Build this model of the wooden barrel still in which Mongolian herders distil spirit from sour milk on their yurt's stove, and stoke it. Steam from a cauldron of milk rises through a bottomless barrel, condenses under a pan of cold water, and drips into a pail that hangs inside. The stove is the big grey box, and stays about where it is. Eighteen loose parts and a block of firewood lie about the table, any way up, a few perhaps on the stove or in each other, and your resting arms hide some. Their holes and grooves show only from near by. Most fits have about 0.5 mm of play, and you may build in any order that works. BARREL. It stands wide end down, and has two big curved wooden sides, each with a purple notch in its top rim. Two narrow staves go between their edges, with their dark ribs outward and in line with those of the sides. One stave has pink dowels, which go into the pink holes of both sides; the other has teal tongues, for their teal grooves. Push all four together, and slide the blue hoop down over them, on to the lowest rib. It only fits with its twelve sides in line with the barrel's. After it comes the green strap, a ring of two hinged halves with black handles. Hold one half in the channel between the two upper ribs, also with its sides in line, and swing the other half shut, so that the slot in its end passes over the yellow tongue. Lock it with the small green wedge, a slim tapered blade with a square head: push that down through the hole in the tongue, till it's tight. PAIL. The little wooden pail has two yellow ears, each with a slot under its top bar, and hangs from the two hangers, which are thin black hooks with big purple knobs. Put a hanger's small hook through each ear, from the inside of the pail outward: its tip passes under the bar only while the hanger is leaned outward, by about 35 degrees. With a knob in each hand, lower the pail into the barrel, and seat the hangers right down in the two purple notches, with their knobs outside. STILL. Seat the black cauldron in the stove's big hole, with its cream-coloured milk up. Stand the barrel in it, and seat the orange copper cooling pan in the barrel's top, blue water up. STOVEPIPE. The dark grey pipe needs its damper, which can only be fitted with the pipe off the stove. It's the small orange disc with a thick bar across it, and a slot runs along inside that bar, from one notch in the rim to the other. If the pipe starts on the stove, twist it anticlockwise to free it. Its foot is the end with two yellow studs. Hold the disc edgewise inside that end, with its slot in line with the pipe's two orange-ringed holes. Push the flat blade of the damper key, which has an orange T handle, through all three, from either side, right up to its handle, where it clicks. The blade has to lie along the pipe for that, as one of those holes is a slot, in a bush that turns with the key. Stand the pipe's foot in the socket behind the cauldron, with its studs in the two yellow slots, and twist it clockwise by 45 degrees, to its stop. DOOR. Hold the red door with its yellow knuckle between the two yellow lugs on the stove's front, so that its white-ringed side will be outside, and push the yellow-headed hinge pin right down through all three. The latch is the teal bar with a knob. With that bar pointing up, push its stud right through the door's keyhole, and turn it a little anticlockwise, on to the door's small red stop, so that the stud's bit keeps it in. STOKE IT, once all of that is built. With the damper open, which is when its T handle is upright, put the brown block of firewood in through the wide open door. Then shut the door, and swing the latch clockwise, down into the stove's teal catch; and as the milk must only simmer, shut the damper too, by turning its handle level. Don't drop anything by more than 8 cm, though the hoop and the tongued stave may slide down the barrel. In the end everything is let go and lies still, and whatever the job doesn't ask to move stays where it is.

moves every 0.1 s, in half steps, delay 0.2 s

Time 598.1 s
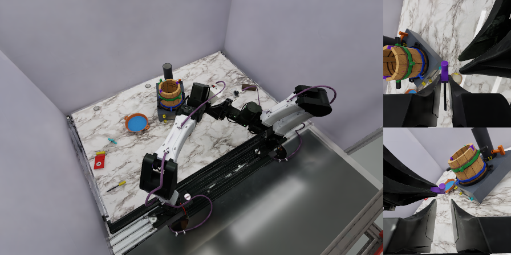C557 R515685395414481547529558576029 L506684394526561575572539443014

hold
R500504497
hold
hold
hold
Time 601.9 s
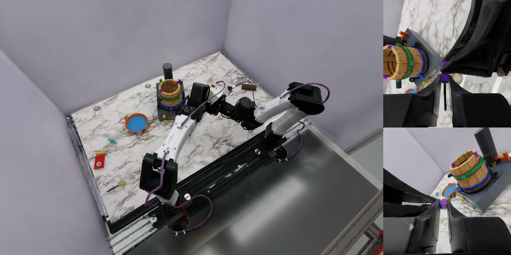C557 R508682399414481547528558576014 L506684394525561575572540444014

hold
L500500500498500499515
L500500500498500499515
L501500498498500499513
hold
R503498500
R503496500
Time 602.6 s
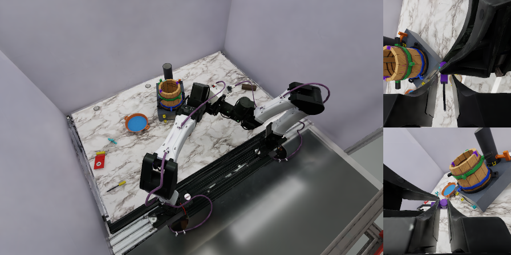C557 R508682399413482547529558576014 L507684394526561575572539443027

hold
L496492492
L492486484
L487472468
L482460454
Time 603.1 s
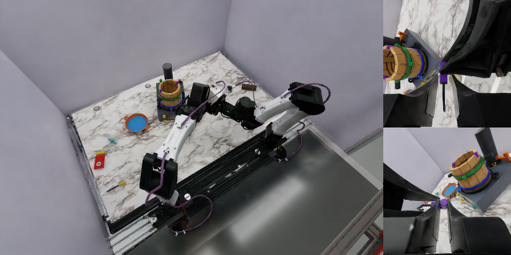C557 R508682399414481546528558576014 L507684394526561575573539443027

L476440435
L472426424
L477442441
L484464461
L491488478
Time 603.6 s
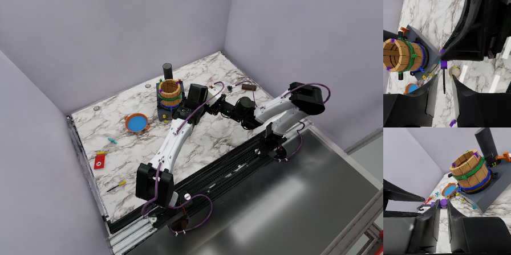C557 R508682399414481546528558577014 L504678386526561575573539443027

L495500486
L496498489
L496496492
L496494492
L498492493
